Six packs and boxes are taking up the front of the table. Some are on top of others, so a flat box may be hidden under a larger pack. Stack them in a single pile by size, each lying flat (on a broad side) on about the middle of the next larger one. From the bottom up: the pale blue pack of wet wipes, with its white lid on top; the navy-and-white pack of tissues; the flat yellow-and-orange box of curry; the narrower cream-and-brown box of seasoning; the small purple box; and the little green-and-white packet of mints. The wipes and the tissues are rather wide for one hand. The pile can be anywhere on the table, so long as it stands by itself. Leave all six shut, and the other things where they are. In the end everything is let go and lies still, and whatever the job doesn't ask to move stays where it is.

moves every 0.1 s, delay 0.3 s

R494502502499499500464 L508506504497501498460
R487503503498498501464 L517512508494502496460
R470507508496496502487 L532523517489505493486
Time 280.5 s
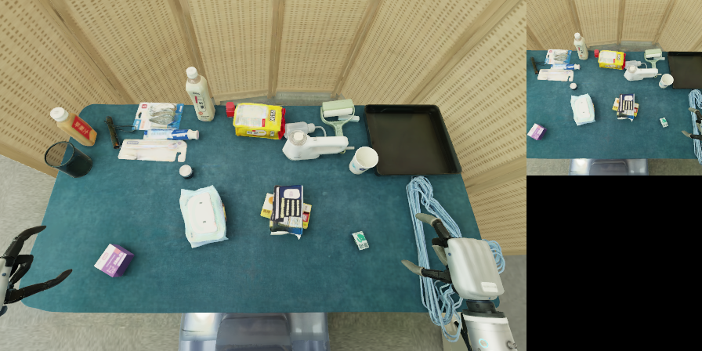C569 R589637260440564547526460588094e616569182 L390634255540567562466448578097e376567180

R456511511494494502500 L543531523485506490500
R443513514493492504500 L550534525483507489500
R439515516492492504500 L550534525482507489500
R435515516492492505500 L550535525482507489500
R434515516492491505500 L551535526483506489500
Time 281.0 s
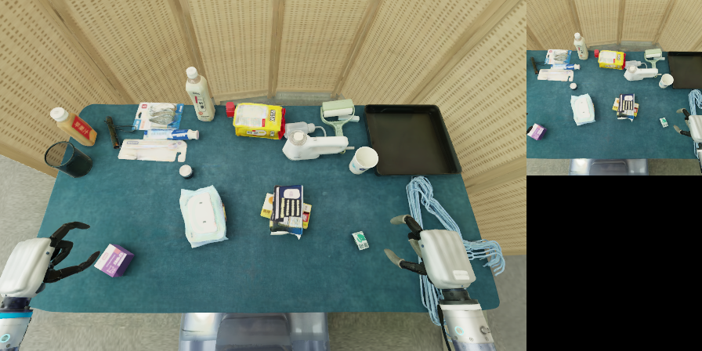C569 R573642264436567537519467593059e615572189 L407646263554572544467470590057e377567191

R435515516492491505500 L548533524484506489500
R435514516491492504500 L546531523484506490500
R435515515491492504500 L531522515489505494500
R434514515492491505500 L519512508494503496500
R437516516492491503500 L506506503
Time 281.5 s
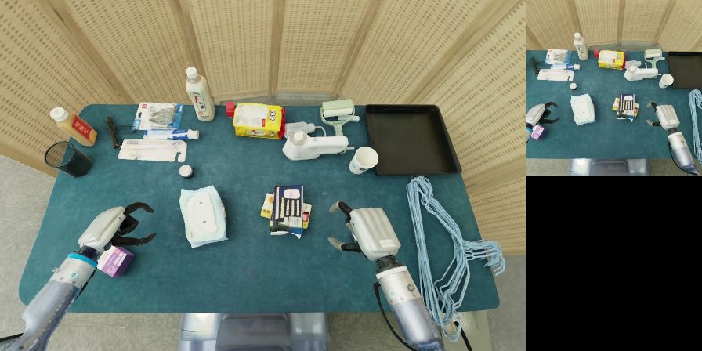C569 R541651273429568516506483598059e608581207 L432664276572568515475505597057e382569208

R437515516492491503500 L503501501
R436515515492491503500
R436515515492492503500
R437515516491492503500
R437515516491491503500
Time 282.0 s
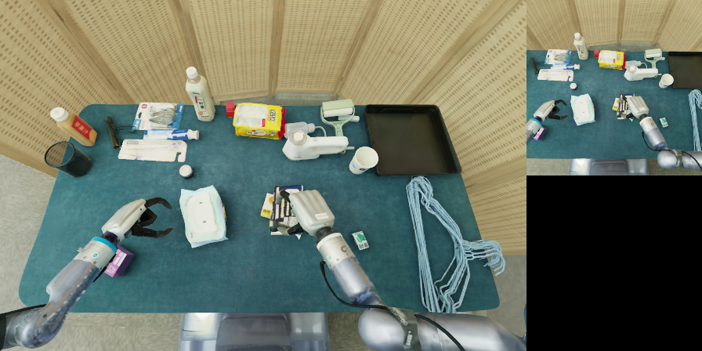C569 R508659281424565494491497600059e591586226 L436667278574566510478511597057e385571214

R452511512494493503500
R468508507496496502500
R481506505497498501500
R485503503
R493502501
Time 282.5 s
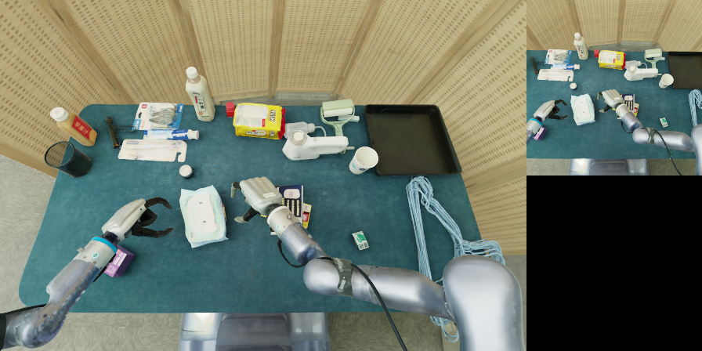C569 R482665287423559477479509597059e572588237 L436667278574566509478511597057e385571214

R497501500
hold
hold
hold
hold
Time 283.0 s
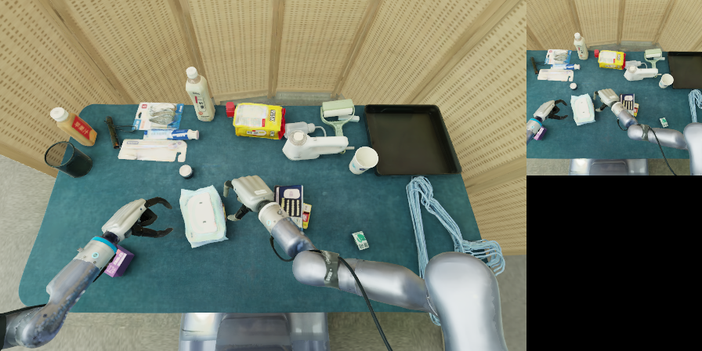C569 R479666288423559476477510597059e568590237 L436667278574566509478511597057e385572214

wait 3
R500507500500498500500 L501508498500499500500
R501515500500497500500 L503515496500497500500
R501524499 L503523496
R500528499 L500528498
R494523497 L505522500
R490516497 L512515501
R484508495 L517507502
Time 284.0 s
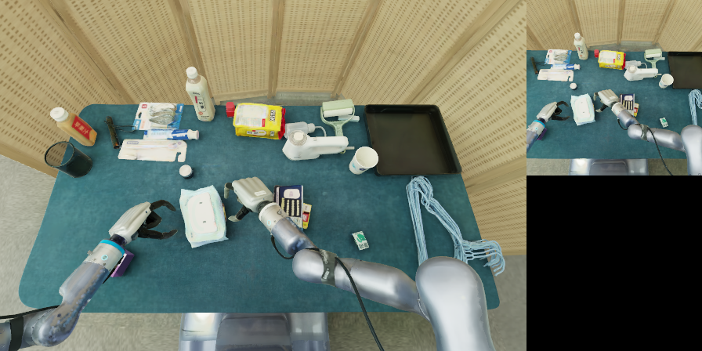C569 R478674288423558474475510596059e566595235 L437675278574566512475511596057e387578215

R481503492 L520502503
R485500492 L516499502
R488499490 L515497500
R489494489 L514492499
R489488489498497501500 L514486498500502498500
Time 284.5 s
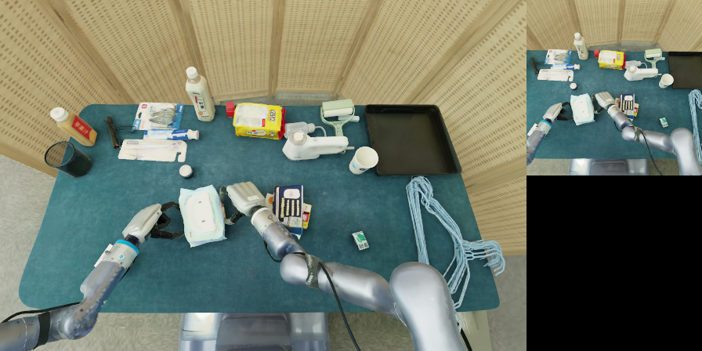C569 R474679288423560476477509597059e561599234 L442680279572568512474510596057e389584216

R489476490498497502500 L513474499501502498500
R489467490499497502500 L513464500501502497500
R489477491499497502500 L513475500501502497500
R489491490499497502500 L514489500501503498500
R490498489498497502500 L514495499500503498500
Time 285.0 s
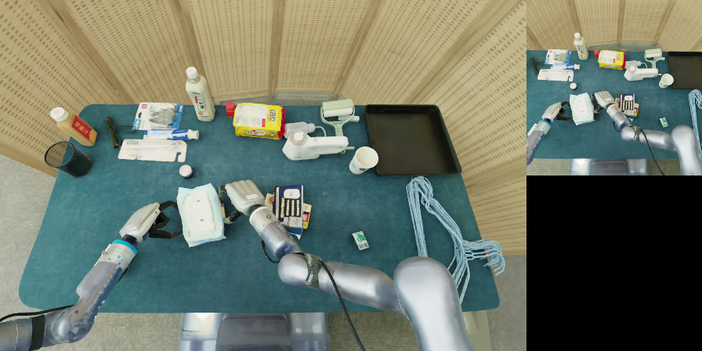C569 R474671288424560477478509597059e561595236 L442672278572569513473511596057e388580217

R489498489498497502500 L514495499500503497500
R489498488498497502500 L514496498501502497500
R489498488498497502500 L514496498501502498500
R489497488498497502500 L514495498501502498500
R489497488498497502500 L513495498500503497500
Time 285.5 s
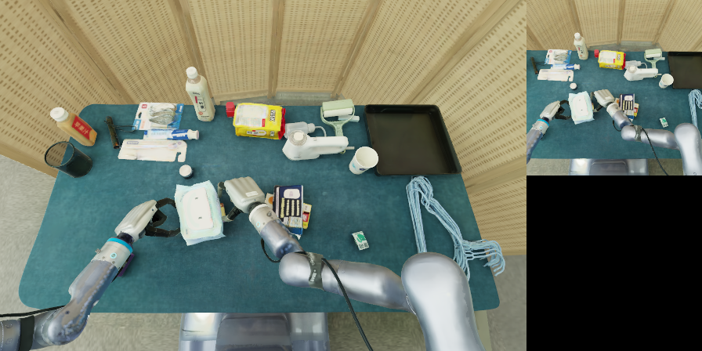C569 R474669288424560477478509597059e562592238 L442671279572568513473510596057e388576217

R489497489499497502500 L513495499500503497500
R489498489499497502500 L513496499501503498500
R489498489499497502500 L514496499501502498500
R489498489498497502500 L514495499501502498500
R489498488498496502500e496497502 L513495499500502497500
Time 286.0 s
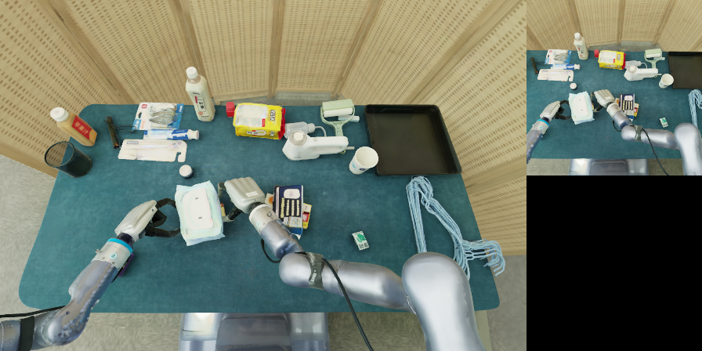C569 R474669288424560477478509597059e562592238 L442670279572568513473511596057e388576217

R489498489498497502500 L513495499500503497500
R489498489499496501500 L513495499501503497500
R489498489499497501500 L513495499501503498500
R489498489499497501500 L514495499501502498500
R489498489498497502500 L514495499501502498500
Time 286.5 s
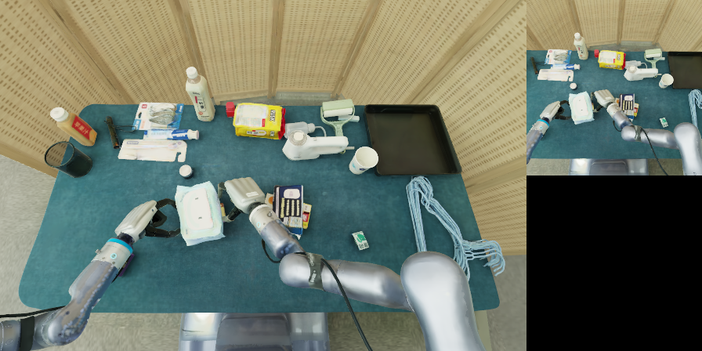C569 R474669288423560477478509597059e562591238 L442671279572568513473511596057e388576217

R489498489498497502500 L514495499501502497500
R489498489498496502500 L514495499500502497500
R489498489498496502500 L514495499500502497500
R489498489499497502500 L514495499501503497500
R489498489499497502500 L514495499501503497500
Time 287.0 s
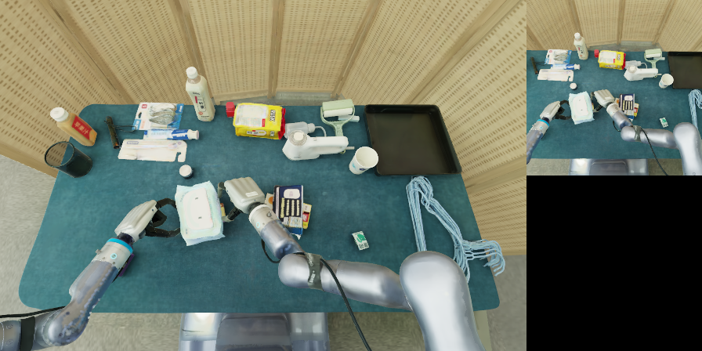C569 R474669288424561477478509597059e561591238 L442671279571569513473510596057e388576217

R489498488498497502500 L514495499501503498500
R489498488498497502500 L513496498500502497500
R489498488498497502500 L513496498500502497500
R496494476498497502500 L520492487500503497500
R503490464498498502500 L527488476501504498500
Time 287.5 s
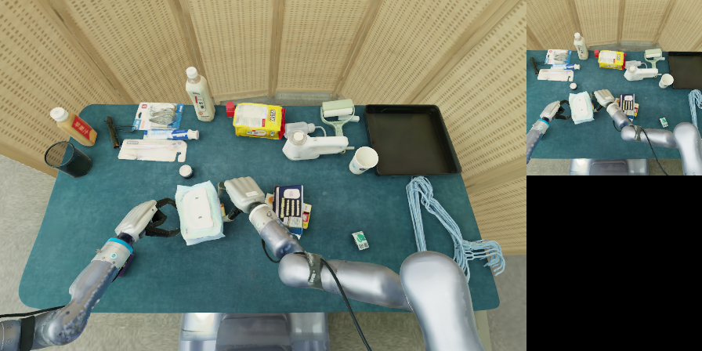C569 R474669288424561477478509597059e563591238 L442670279572569513473510596057e388577217

R511493449498499502500 L535490461500505497500
R517495440498500502500 L540493453500505496500
R519503436498501502500 L543500449500505496500
R518507438499501503500 L542505451501506496500
R517513438499501503500 L541511451501506496500
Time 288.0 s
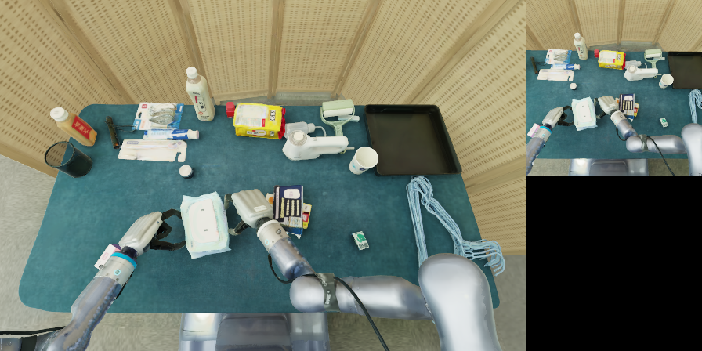C569 R483668273423561479482510598059e570593235 L450669265572569509477511597057e387581214

R517516439499501503500 L541513452501506496500
R510516451 L535514462500504496500
R504515463499499503500 L529512472500503496500
R495511478500498503500 L520508486501502496500
R490508487499497503500 L515505495501502496500
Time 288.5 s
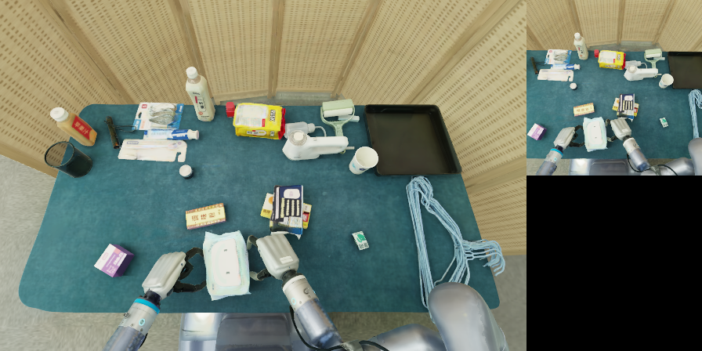C569 R497677247423561484488510599059e580604224 L464679242572569504484511598057e390597206

R488501492499497503500 L513498498501502497500
R487497491499496503500 L513495497500502497500
R487495491499497503500 L513494497500502496500
R487495491499497503500 L513494497500502496500
R487495492499497504500 L513494497500502496500
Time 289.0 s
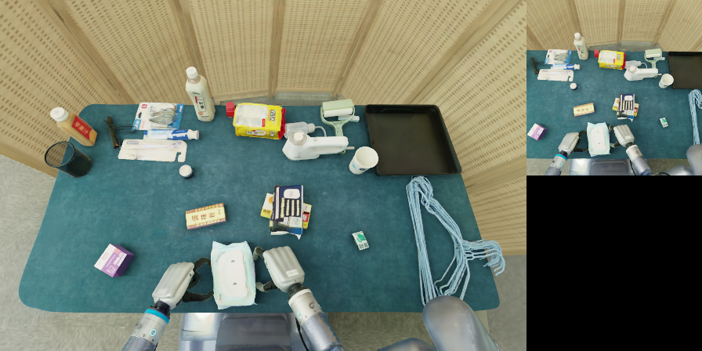C569 R499682244423561485489510599059e581609219 L466683239572569505484510598057e392603202

R487495492499497504500 L513494497500502496500
R487495491499497503500 L513494497500502497500
R487494491499497503500 L513493497500502497500
R487494492499497504500 L513493497500502496500
R488494492499497504500 L513493497500502496500
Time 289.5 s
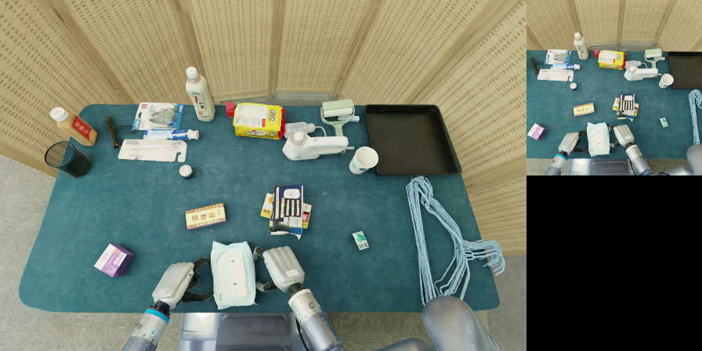C569 R499683244423562485489510599059e581609219 L466683239572569504484510598057e392603202

R488494492499497503500 L513494497501502496500
R487494492499497503500 L513494497501502496500
R487494492499497504500 L513493497500502497500
R487494492499497504500 L513493497500502497500
R487494493500497503500 L513493497500502496500
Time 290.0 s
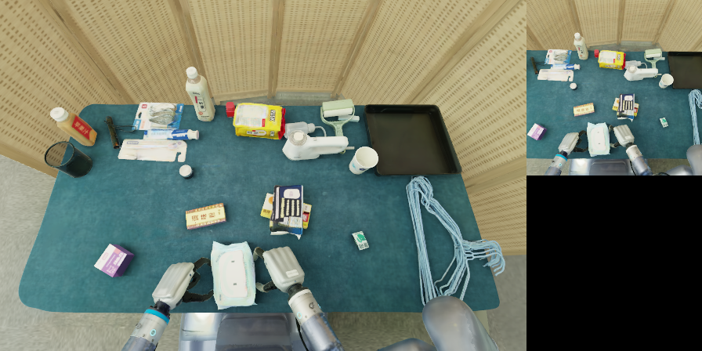C569 R499683244423562485489510599059e581609219 L466683239572569505484510598057e392603202

R487494493500497503500 L513494498500502496500
R487494492499497504500 L513494498500502496500
R488494492499497504500 L513493497500502496500
R488494492499497503500 L513493497500502497500
R487494492500497503500 L513493497500502497500
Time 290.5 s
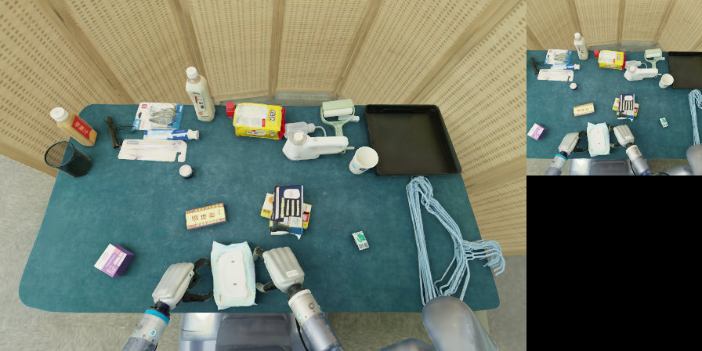C569 R499683244423562485489510599059e581609219 L466683239572569505484510598057e392603202

R487494493499497504500 L513493498500502496500
R487494493499497504500 L513493498500502496500
R487494493499497503500 L513494498501502496500
R487494493500497503500 L513494498501502496500
R487494492500497503500 L513493497500502497500
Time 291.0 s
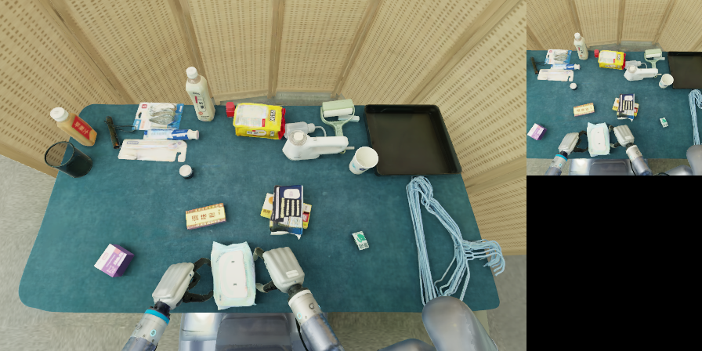C569 R499683244422561485489510599059e581609219 L466683239572569504484511598057e392603202

R487494492499497504500 L513493497500502497500
R487494492499497504500 L513493497500502496500
R487494492499497504500 L513493497500502496500
R487494492499496503500 L513493497500502496500
R495497497499496503500 L505497499500502496500
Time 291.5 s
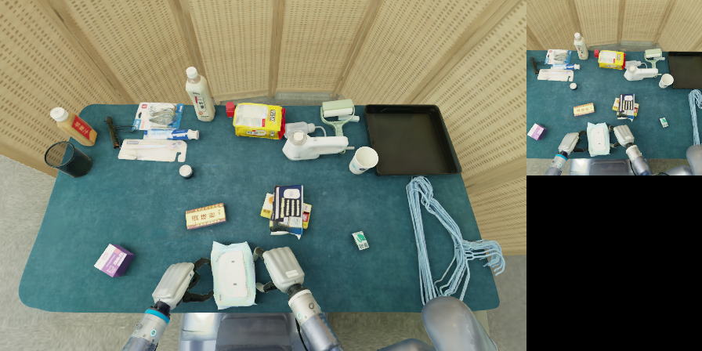C569 R499683244423562485489510599059e581609219 L466683239572569505484510598057e392603202

R503500501499497504500 L498500500500502496500
R511496501500497502500 L490496498501502498500
R519492501 L483491497
R515479503501501500500 L488479498500502500500
R510470505 L496470498
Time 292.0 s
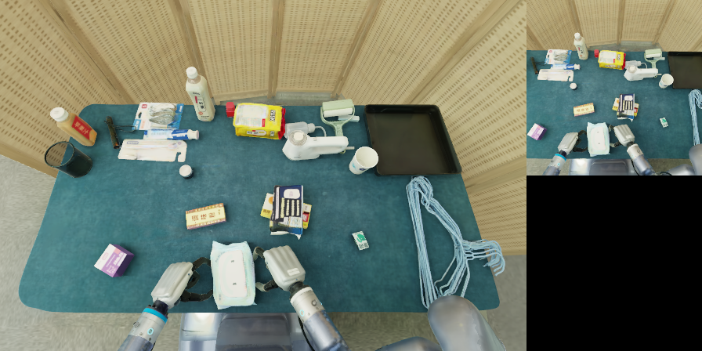C569 R500682244421558482486511598059e583606219 L465683239575566504485511598057e391601203

R517464519500505500500 L503455503500503500500
R530464534500507500500 L504444507500504500500
R538474543501508500500 L517455525501505500500
R541483546501507499500 L529472539501506501500
R543492547500507498500 L537491545500506500500
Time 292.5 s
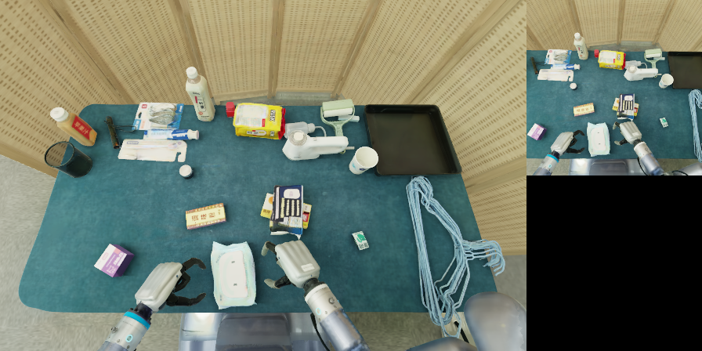C569 R508670249420558485490511599059e590596222 L463667239575566500490512599057e386589207

R544494548501507498500 L538505547500506500500
R543501546501507499500 L540512547499506500500
R543505546501507499500 L541511547499505500500
R534508535501505498500 L541511546500505500500
R524507526501503498500 L541511545500506499500
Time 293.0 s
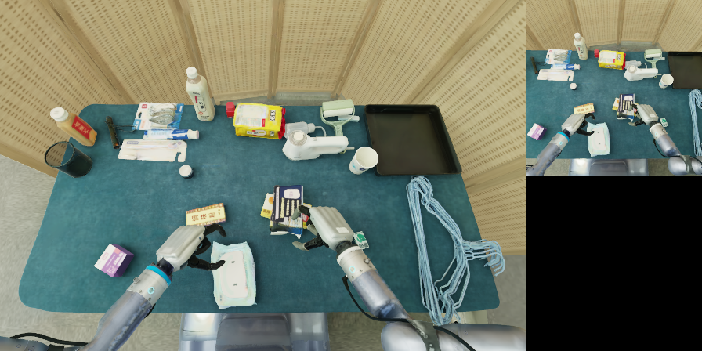C569 R530663275418557498505511599059e598578223 L480660263574567492501510599057e398579227

R511505512 L538511541500506500500
R504502503 L535510537499505500500
L524507523499503500500
L513504511
L506503503
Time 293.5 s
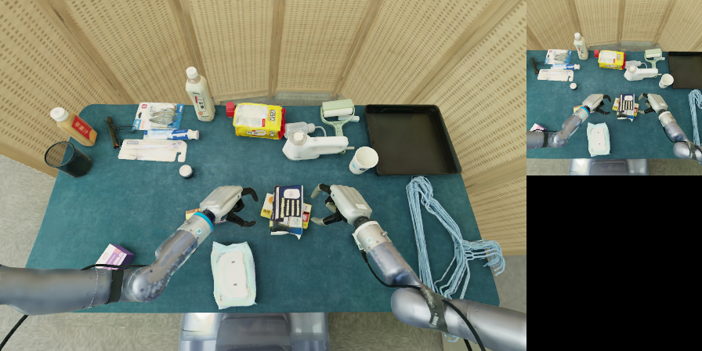C569 R540666286419558502510510599059e599576222 L500665287573566486509510599057e414579239

L502501501
hold
hold
hold
R500508500 L500509499
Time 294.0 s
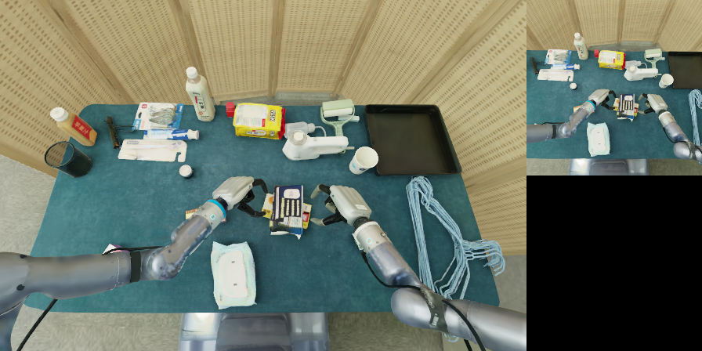C569 R540666286419559502510510599059e599578222 L503666290573567485510511599057e420582241

R500516500 L500518499
R499525499 L500526498
R499530499 L500528499
R494525498 L505522498
R489517499 L511515497
R484508500 L515508496
R483503500 L518503495
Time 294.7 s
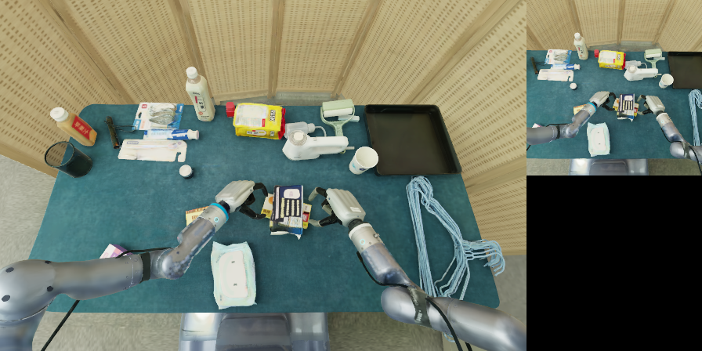C569 R539677286419558502510510599059e597585222 L504678290573567485510511599057e422590239

R486500500 L513499497
R488498498 L509498496
R490493497 L507493495
R490488497 L507488495
R490476498 L507476496
